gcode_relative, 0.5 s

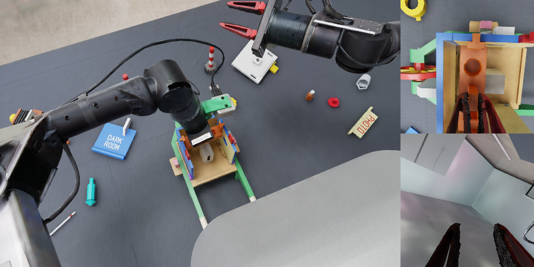R 524 -138 395, 77 62 -16, -61 62 -50, 28. L 421 -33 173, -1 -25 -97, -100 4 0, 8. Camera 169 79 783, 37 -16 -91, -40 -92 0

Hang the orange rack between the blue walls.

T1 G91 G1 X0.0 Y0.0 Z0.0 A0.0 B0.0 C0.0 S28.5
T2 G91 G1 X0.1 Y-0.3 Z-1.8 A0.1 B0.3 C0.2 S21.0
